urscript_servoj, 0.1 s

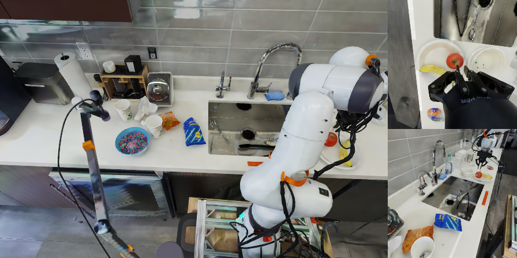R joints -9 30 -39 -108 32 129 18, 462 -423 290, 5 7 -100, 99 13 6, 22. Camera -267 249 1131, 62 5 -78, 8 -100 0
servoj([-0.1503, 0.5315, -0.6753, -1.8898, 0.5510, 2.2479, 0.3098])
rq_move(192)

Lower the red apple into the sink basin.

servoj([-0.0620, 0.4878, -0.7436, -1.9554, 0.4716, 2.2811, 0.4394])
rq_move(191)
